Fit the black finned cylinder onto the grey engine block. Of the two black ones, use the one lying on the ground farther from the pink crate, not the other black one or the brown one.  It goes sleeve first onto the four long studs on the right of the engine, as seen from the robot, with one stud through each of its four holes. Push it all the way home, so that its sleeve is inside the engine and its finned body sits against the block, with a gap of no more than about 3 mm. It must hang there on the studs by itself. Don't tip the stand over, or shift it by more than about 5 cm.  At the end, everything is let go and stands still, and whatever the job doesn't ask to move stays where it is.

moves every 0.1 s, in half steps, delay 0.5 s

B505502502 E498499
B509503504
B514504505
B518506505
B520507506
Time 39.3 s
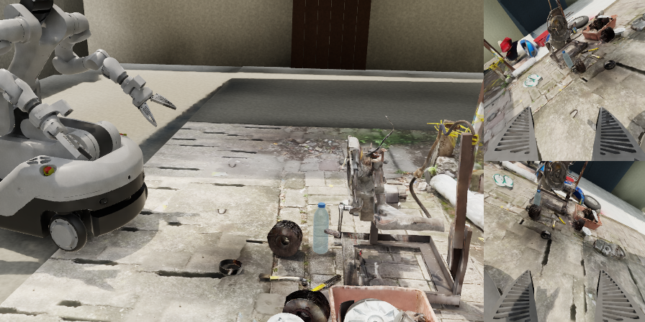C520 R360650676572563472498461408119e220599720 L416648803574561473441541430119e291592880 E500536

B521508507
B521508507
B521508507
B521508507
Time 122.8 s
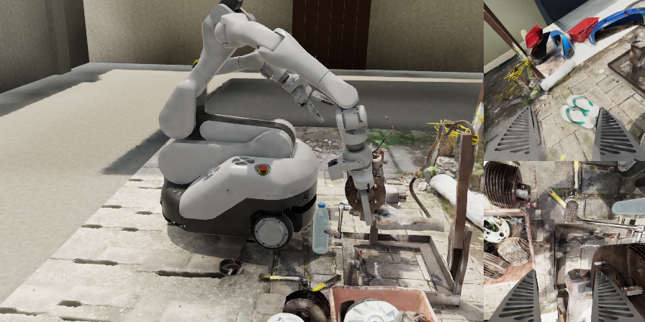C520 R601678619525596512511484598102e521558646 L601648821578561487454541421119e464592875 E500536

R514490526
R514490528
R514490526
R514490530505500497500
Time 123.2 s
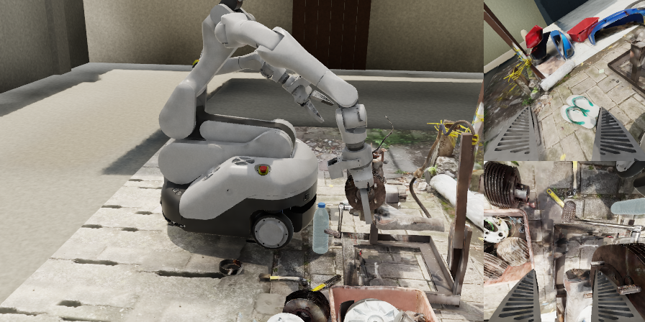C520 R601678620525596512512485598102e520558646 L601648821578561487454541421119e464592875 E500536

R514490530505500497500
R514488530505500497500
R514488530505500497500
R514488528505500497500
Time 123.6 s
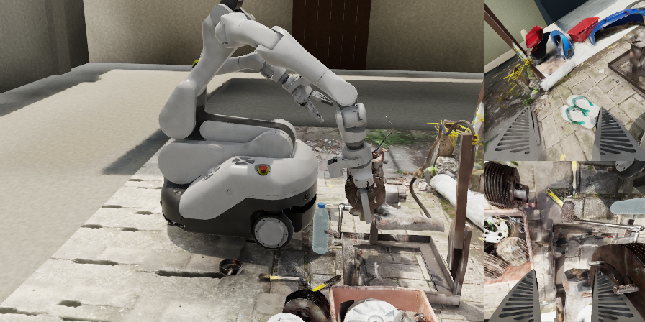C520 R601678621525596512512485598102e519557646 L601648821578561487454541421119e464592875 E500536

R514488528505498497500
R514488530505498497500
R514488530507498496500
R514490530507500496500
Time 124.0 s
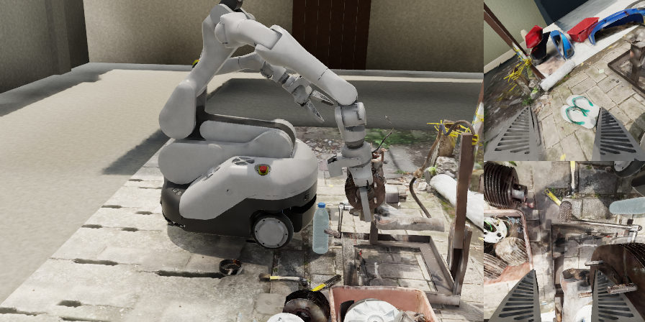C520 R601677623525596512512485598102e519556645 L601648821578561487454541421119e464592875 E500536

R514490530508500498500
R514490528508498498500
R516490527507498496500
R516492527505498497500
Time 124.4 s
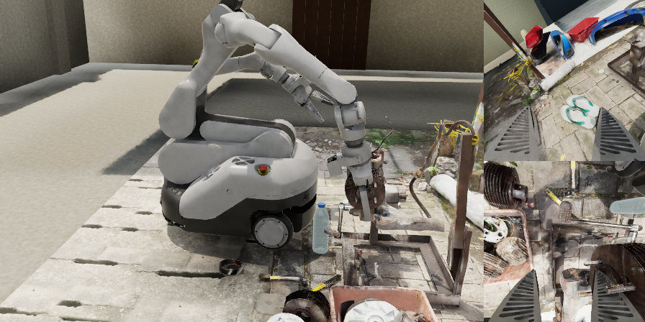C520 R601677623525596511512486598101e518556645 L601648821578561487454541421119e464592875 E500536

R516492527505498497500
R514492528505498497500
R514492528507500496500
R514492528507500496500
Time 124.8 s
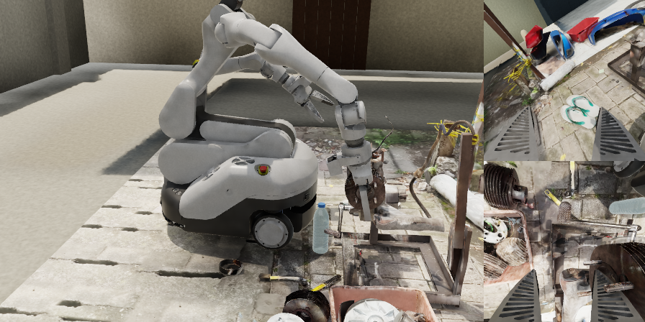C520 R601677623525596511512485598101e518556645 L601648821578561487454541421119e464592875 E500536

R514492528507498496500
R514492528507498496500
R514492528507498496500
R515492521505498497500
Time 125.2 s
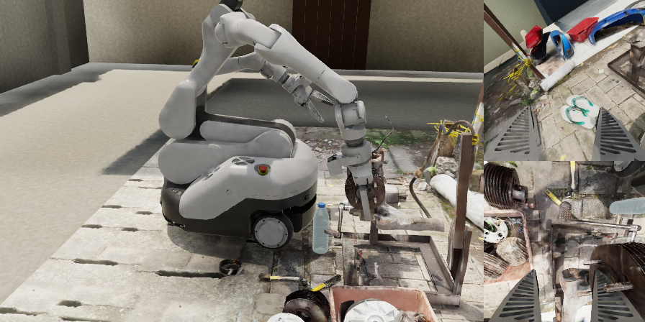C520 R601677623525596511512486598101e518556645 L601648821578561487454541421119e465592875 E500536

R513492514505498497500
R511488504505498497500
R509486494505500497500
R505488487
R496478470
R491464465
R491444467
